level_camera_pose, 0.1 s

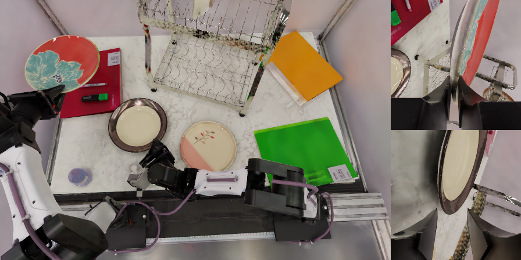R -131 755 218, -60 47 65, -30 -88 36, 41. L -383 550 324, -4 47 88, -4 -88 47, 8. Camera 815, 1 94 35, 100 -1 0
R467689305440547565470412536041 L404638331496547588496412547008

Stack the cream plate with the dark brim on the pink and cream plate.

R465697309442550564465414536034 L404638331496547588496412547000
